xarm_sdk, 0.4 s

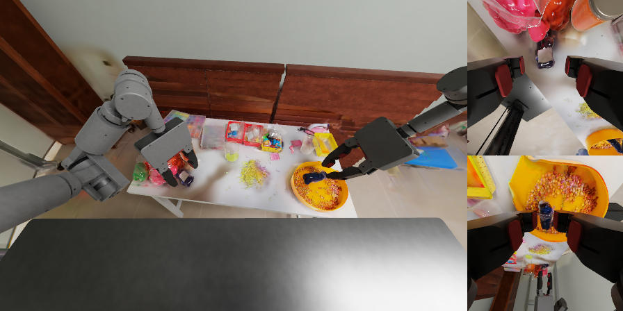R 494 -464 92, -1 40 -92, -100 -1 0, 50. L 483 244 91, 0 0 -100, 73 -68 0, 106. Base. Head 0 55. Camera 138 2 738, 57 0 -82, 0 -100 0
right.set_servo_cartesian([494.4, -463.8, 92.1, 179.7, 23.5, -89.7])
right.set_gripper_position(403)
left.set_servo_cartesian([483.1, 243.5, 91.1, -179.8, 0.1, 47.1])
left.set_gripper_position(850)
base.move(0.0, 0.0, 0.0)
head.move(0.0, 54.9)

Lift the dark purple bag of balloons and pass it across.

right.set_servo_cartesian([494.6, -476.1, 120.2, 179.7, 23.7, -89.8])
right.set_gripper_position(850)
left.set_servo_cartesian([482.8, 243.4, 91.0, -179.7, 0.2, 47.1])
head.move(0.0, 54.8)
